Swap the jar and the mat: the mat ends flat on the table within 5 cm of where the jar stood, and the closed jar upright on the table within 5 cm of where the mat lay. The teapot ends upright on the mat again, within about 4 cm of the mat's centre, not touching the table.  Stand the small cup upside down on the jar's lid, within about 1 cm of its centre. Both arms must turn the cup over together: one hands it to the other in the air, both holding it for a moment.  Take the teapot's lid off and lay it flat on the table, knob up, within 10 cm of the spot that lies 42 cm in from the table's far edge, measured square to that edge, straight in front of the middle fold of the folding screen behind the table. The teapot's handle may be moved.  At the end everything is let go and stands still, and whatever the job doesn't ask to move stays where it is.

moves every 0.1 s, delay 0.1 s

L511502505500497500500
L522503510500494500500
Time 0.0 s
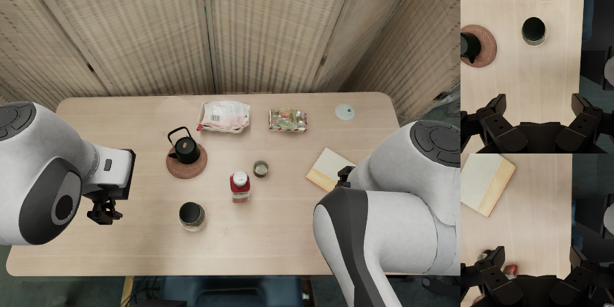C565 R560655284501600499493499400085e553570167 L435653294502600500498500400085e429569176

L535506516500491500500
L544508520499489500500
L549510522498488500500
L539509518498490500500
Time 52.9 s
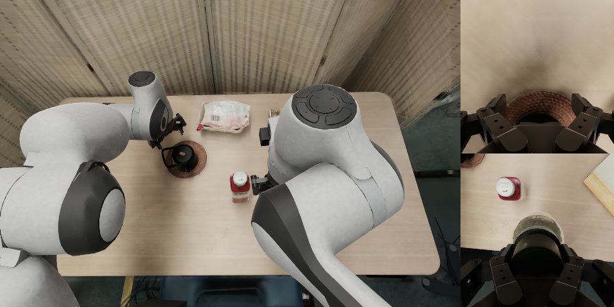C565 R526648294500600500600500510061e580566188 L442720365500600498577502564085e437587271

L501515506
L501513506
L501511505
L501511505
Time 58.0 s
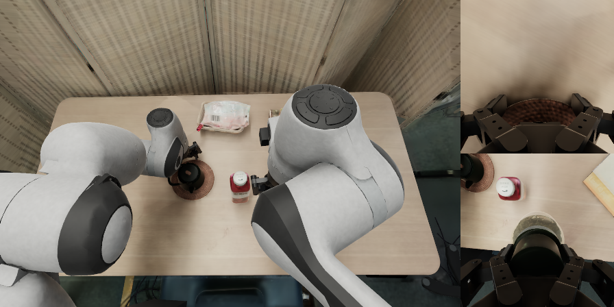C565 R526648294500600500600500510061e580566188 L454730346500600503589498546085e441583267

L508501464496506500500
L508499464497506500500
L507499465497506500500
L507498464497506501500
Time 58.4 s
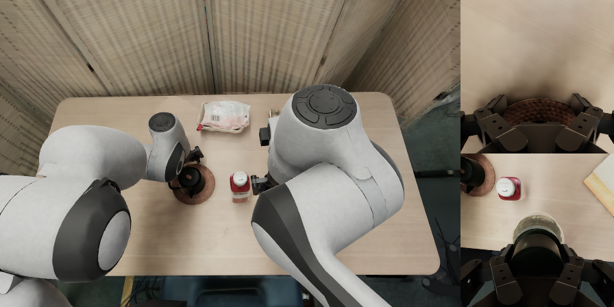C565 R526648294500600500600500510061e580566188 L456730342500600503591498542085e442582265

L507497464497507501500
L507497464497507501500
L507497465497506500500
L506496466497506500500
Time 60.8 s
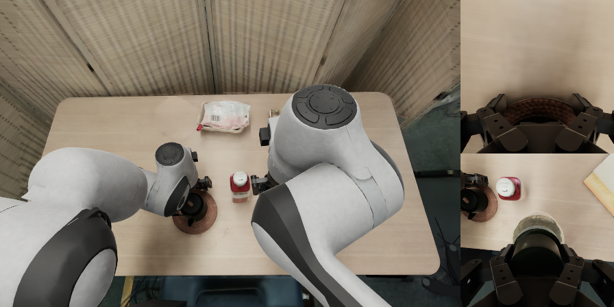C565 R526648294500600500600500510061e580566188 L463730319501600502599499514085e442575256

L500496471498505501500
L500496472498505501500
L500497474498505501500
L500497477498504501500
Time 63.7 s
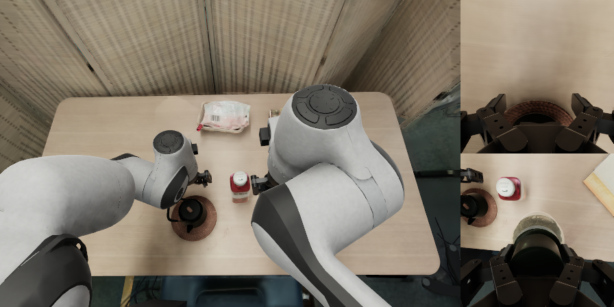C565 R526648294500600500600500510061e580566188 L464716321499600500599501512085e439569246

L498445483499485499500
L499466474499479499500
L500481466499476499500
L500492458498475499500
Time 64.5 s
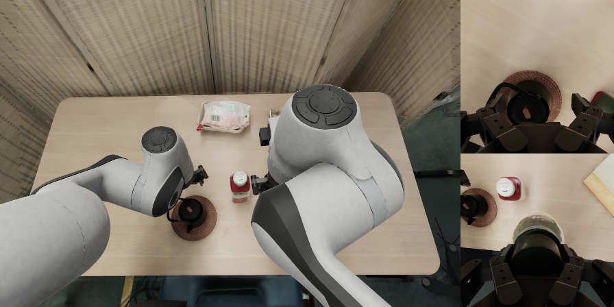C565 R526648294500600500600500510061e580566188 L464701311499600499588501548085e437562227

L502494474501487498500
L503494476501488498500
L503495479501491498500
L502495481501492498500
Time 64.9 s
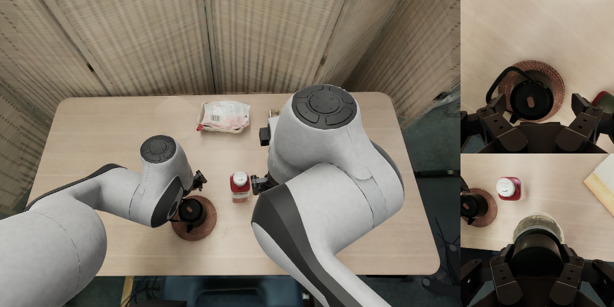C565 R526648294500600500600500510061e580566188 L464701306499600499581502559085e436562222

L502495483501493498500
L503495483501492499500
L503495483501492499500
L503495485502494499500
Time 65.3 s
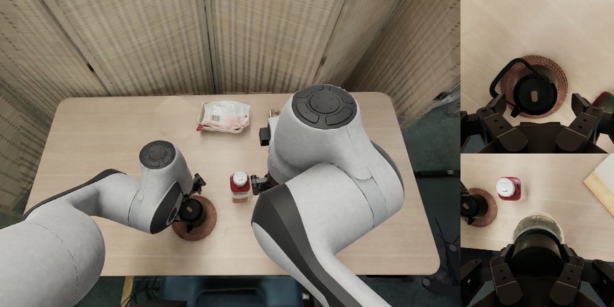C565 R526648294500600500600500510061e580566188 L464701303499600498576502565085e436561220

L502495488502497498500
L502495490
L502495492
L502495492
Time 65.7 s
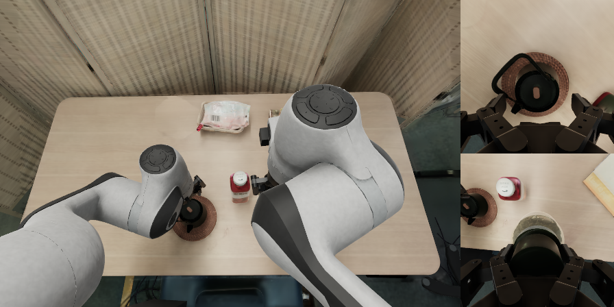C565 R526648294500600500600500510061e580566188 L464701301499600499574502567085e436561218

L503495493
L502496493
L501497495
L499498498
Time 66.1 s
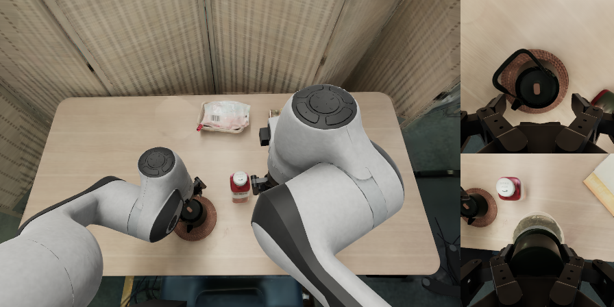C565 R526648294500600500600500510061e580566188 L465700300500600500573500568085e436561216

hold
hold
L499501502
L499502502
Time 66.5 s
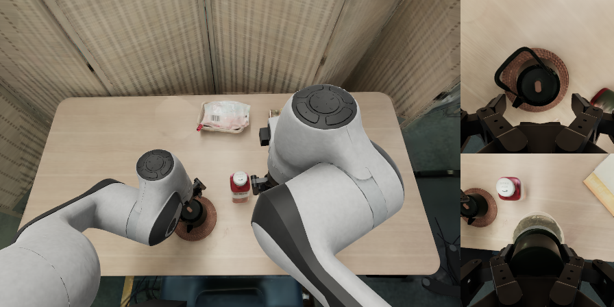C565 R526648294500600500600500510061e580566188 L465699299500600501573499568085e436561214

L500502502
L500502501
L501502501
L501502501
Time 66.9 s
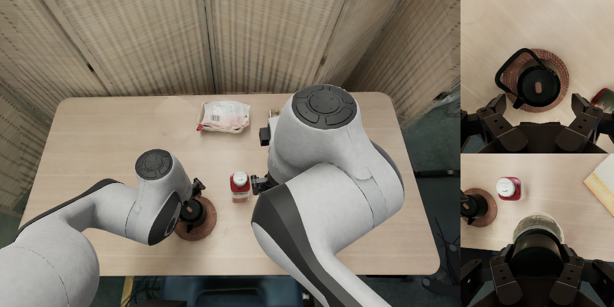C565 R526648294500600500600500510061e580566188 L464699299500600501574499567085e436561214

L501502501
L501502501
L501501501
hold
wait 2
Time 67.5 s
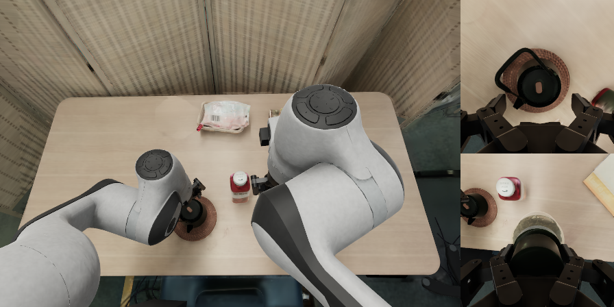C565 R526648294500600500600500510061e580566188 L464700299500600500574500567085e436561215

L501499502
hold
hold
hold
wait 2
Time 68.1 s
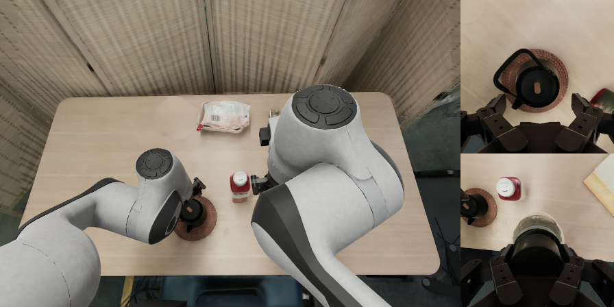C565 R526648294500600500600500510061e580566188 L465700300500600501574499567085e436561215

hold
L500500499499500500460
L500500499499500500460
L500501499499500500460
L500501499499500501460
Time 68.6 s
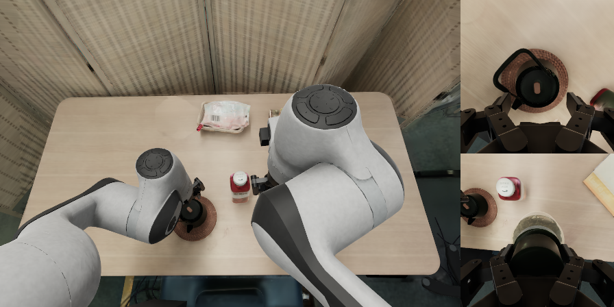C565 R526648294500600500600500510061e580566188 L465700300501600500574499567068e436561215

L500505499499496501465
L500509499499492501474
L500513499499491501483
L500516500500492501492
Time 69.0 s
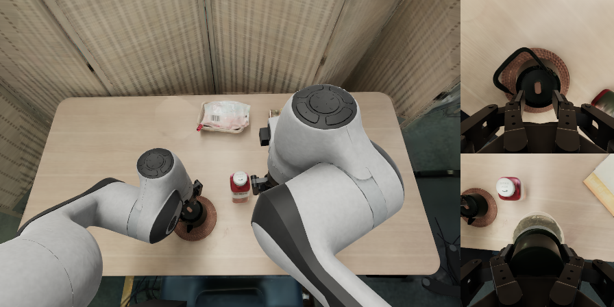C565 R526648294500600500600500510061e580566188 L465701299500600499572500569033e436561217

L500517502501494500500
L500517503502495500500
L500515503502496501500
L499510502502497501500
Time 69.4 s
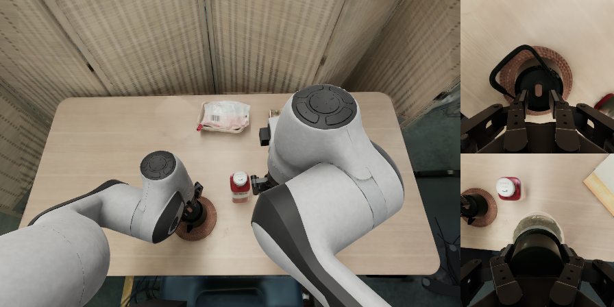C565 R526648294500600500600500510061e580566188 L465705299501600498570501572029e437561221

L498509502502497501500
L498509503502498501500
L498510503502498501500
L498510503502498501500
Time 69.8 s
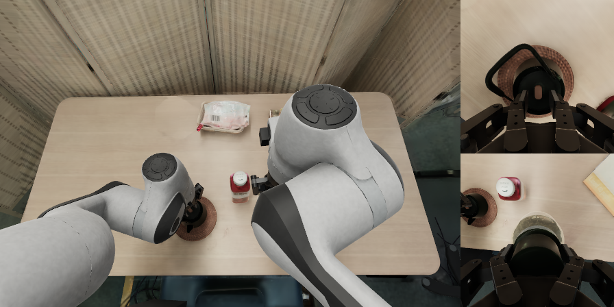C565 R526648294500600500600500510061e580566188 L465708299501600498569501572029e437562224

L498507503502498501500
L498505503502498501500
L498502503502498501500
L498501503502498501500
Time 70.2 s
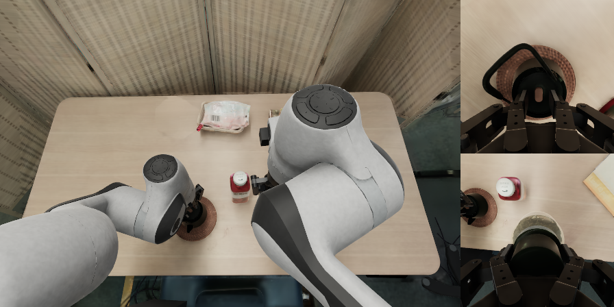C565 R526648294500600500600500510061e580566188 L465710298501600497569501572029e438562226

L498501503502498501500
L498501503502498501500
L499501503502498501500
L500501501
hold
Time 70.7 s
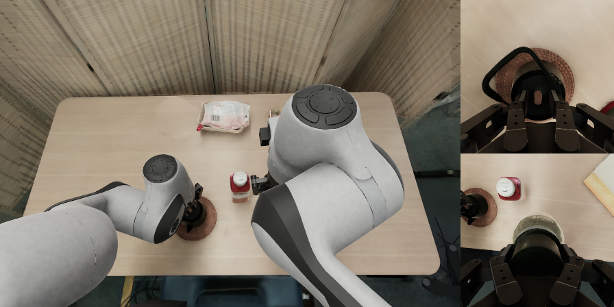C565 R526648294500600500600500510061e580566188 L464710299501600499568500573029e438562227

hold
hold
hold
hold
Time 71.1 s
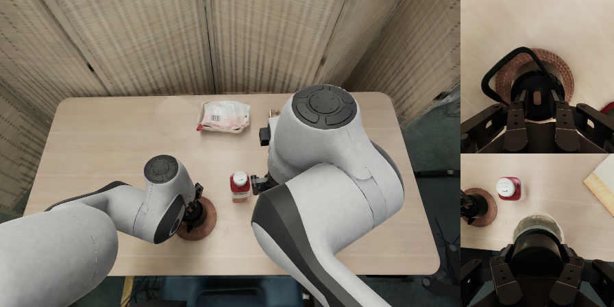C565 R526648294500600500600500510061e580566188 L465710300500600499568500574029e438562227

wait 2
L500501498500500500471
L500501498500500500471
L500501498500500500475
L500502498500500500484
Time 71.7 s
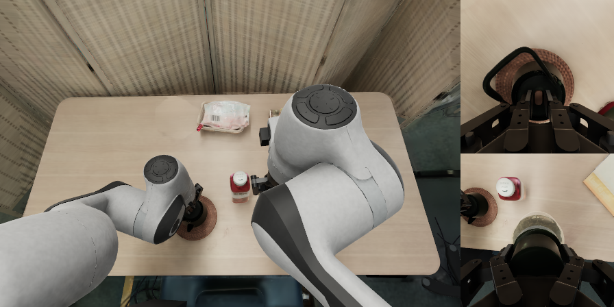C565 R526648294500600500600500510061e580566188 L465710300500600500568500574017e438562227

L499502497499500500490
L499502497499500500490
L499502497499500500490
L499502497
L499502497
L499502497
L499502497
L499491497
L499480497
L499466497
L500453498
L503446504
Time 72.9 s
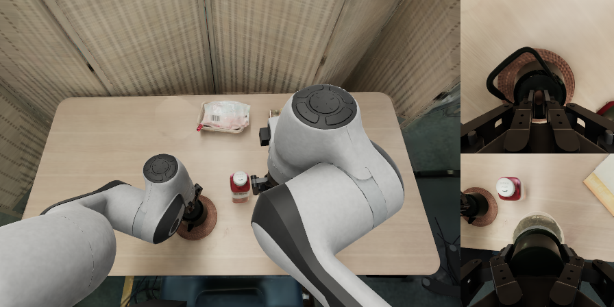C565 R526648294500600500600500510061e580566188 L464707300500600499567501574011e437562224

L506445508
L512456519
L517468528
L518479530
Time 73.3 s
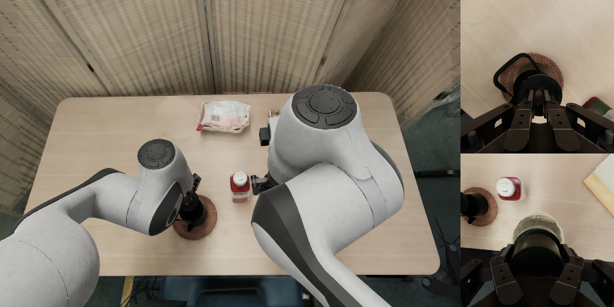C565 R526648294500600500600500510061e580566188 L465695304499600501567500574011e436561216

L519489535497502499490
L520496540497501500490
L520500544497501500490
L519511543496501501490
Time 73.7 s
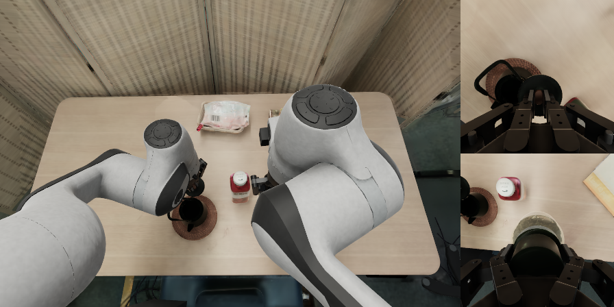C565 R526648294500600500600500510061e580566188 L470692314500600503568498574011e437562222

L517520541496500501490
L515526536496500501490
L511535527497500500490
L507541520
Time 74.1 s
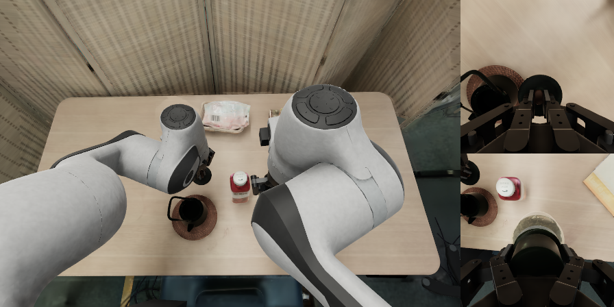C565 R526648294500600500600500510061e580566188 L474696323500600501568499573011e439564234

L504543513
L501530509
L499525509
L498521510
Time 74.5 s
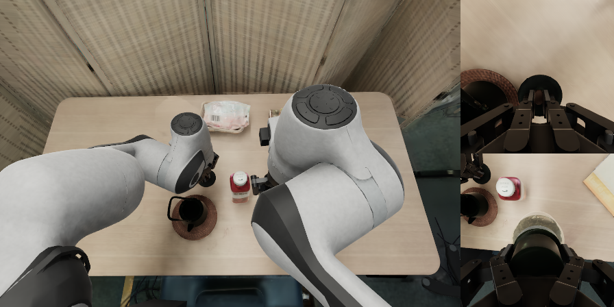C565 R526648294500600500600500510061e580566188 L476711326501600499568500573011e441570247

L497519510
L498518509
L498513509
L498510509
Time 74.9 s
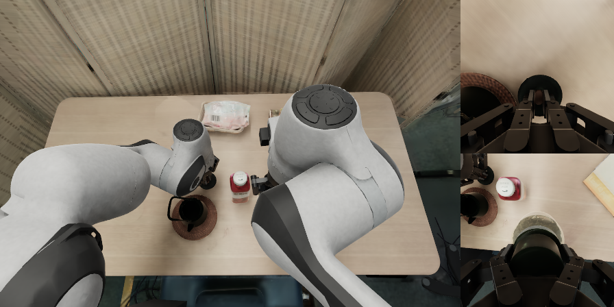C565 R526648294500600500600500510061e580566188 L476717326501600499568500573011e442573252

L499507509
L498506509
L499503509
L498503508
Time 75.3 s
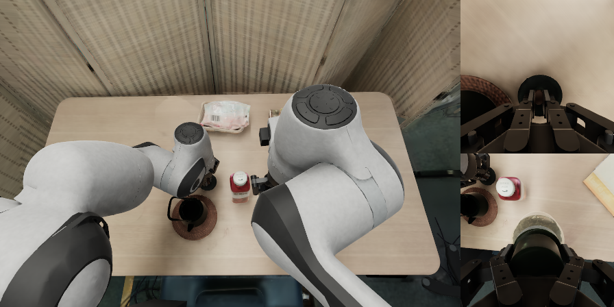C565 R526648294500600500600500510061e580566188 L476722326501600499568500573011e442575256

L498504508
L498505508
L498503508
L498500508
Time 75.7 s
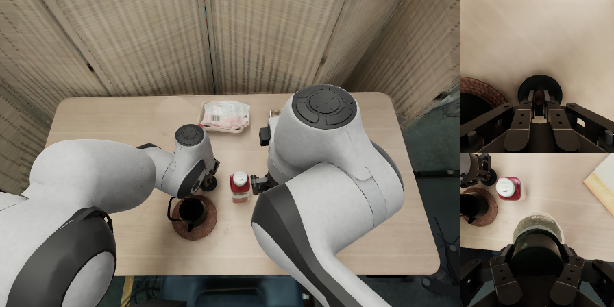C565 R526648294500600500600500510061e580566188 L476724326501600499568500573011e442576257

L498500508
L498500508
L498499509
L498499509
L498500508
L498500507
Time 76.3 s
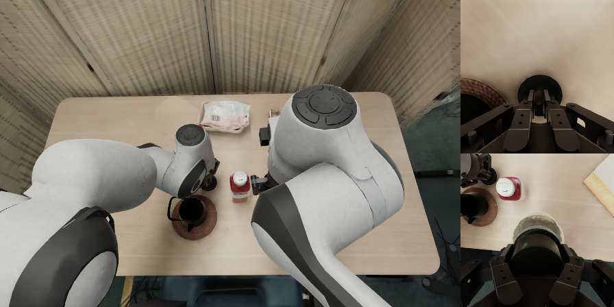C565 R526648294500600500600500510061e580566188 L476724327501600499568500573011e443576257

L498499505
L499499503
L499500501
hold
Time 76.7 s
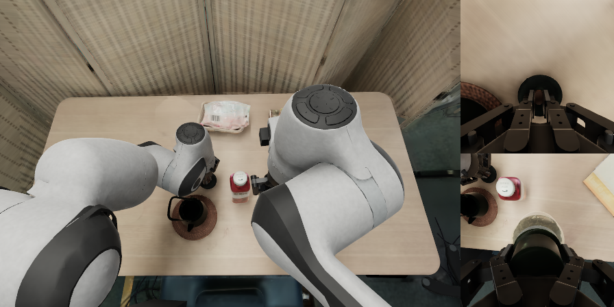C565 R526648294500600500600500510061e580566188 L476724329501600500568500573011e443576258

hold
hold
hold
hold
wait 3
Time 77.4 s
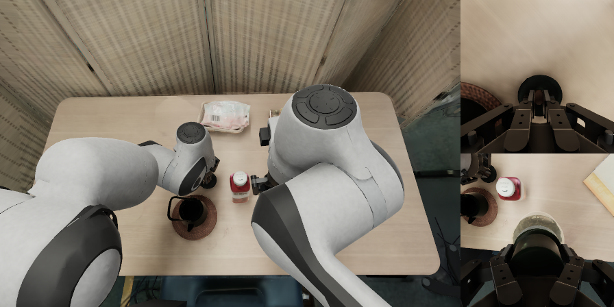C565 R526648294500600500600500510061e580566188 L476724329500600500568500573011e443576258

hold
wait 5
L499499499500500500540
L499499499500500500540
L499485499500500500540
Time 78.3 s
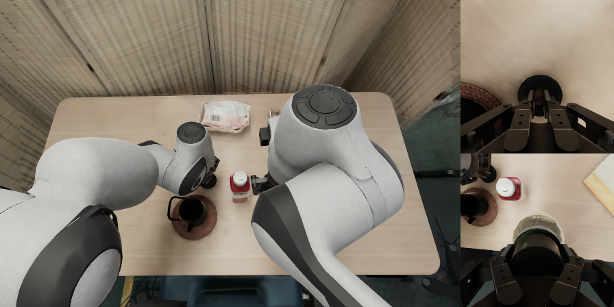C565 R526648294500600500600500510061e580566188 L476724329500600499568500573017e443576258

L500471499500500500540
L502456500501500500540
L503444500501500499540
L504437499501500499539
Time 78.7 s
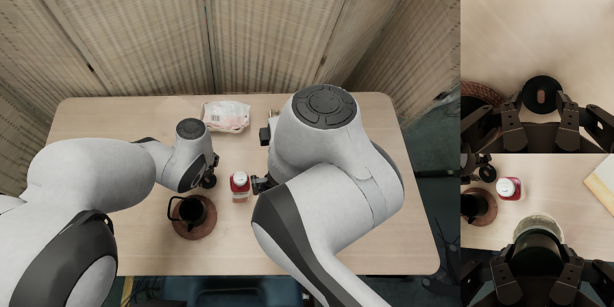C565 R526648294500600500600500510061e580566188 L475721329499600498568502573046e443575256

L504448497501500498531
L502449494501501498522
L499451492500501497514
L497448491500502497506
